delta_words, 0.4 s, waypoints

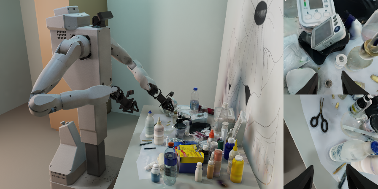R -47 705 1613, 59 73 33, 75 -37 -54, 47. L 234 805 1869, 71 64 -29, -37 0 -93, 34. Camera 886, 0 34 94, 100 0 0

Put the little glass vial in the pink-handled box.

R left 13 down 3 near 10 tipleft 1 open 1 L left 1 down 15 near 3 ccw 1 open 1
